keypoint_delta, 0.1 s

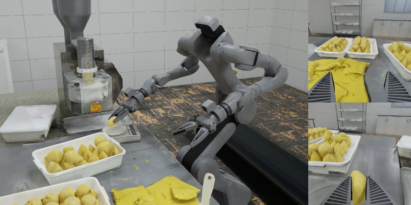R -240 748 1753, -66 42 -62, -68 0 73, 33. L 130 653 1313, -79 35 -50, -54 -1 84, 119. Base. Camera 865, 0 34 94, 100 0 0

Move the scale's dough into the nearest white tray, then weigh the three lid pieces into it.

R495473483495501505502501500 L500500500 B500500500
